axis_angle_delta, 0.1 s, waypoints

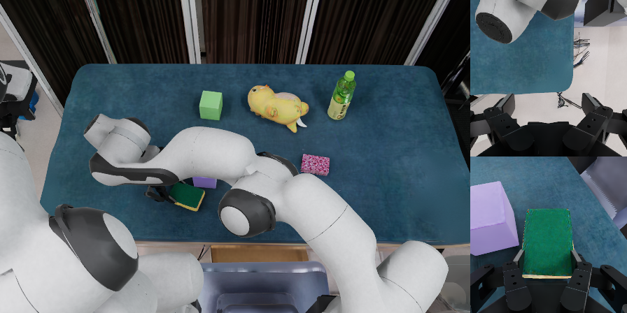R 350 255 36, -20 -61 -76, -95 31 0, 54. L 313 553 391, -1 -2 -100, -100 -3 1, 85. Camera -165 51 1151, 50 2 -87, 5 -100 0

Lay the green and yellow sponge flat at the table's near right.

right position: -2.2 -0.6 5.4; rotation: 0.28 0.82 0.50 0.2; gripper: 4.1
left position: 0.0 0.1 0.0
